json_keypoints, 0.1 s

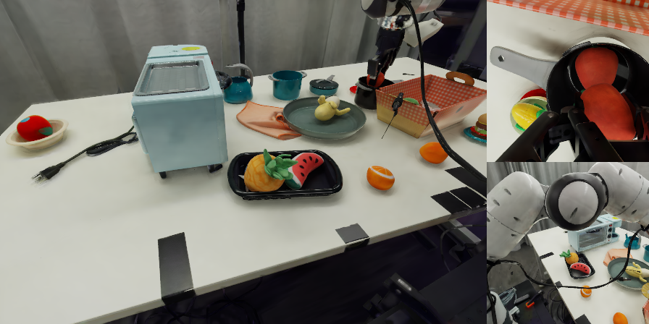R 704 -351 92, 9 -12 -99, -23 96 -14, 44. Camera 147 387 388, 73 -30 -62, -41 -91 -3
{"arm": {"points": [693.0, -336.7, 211.1, 711.2, -381.7, 96.8, 696.5, -320.4, 88.1]}}

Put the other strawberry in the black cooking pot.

{"arm": {"points": [698.6, -340.7, 198.3, 715.3, -363.7, 81.2, 709.4, -341.4, 78.3]}}
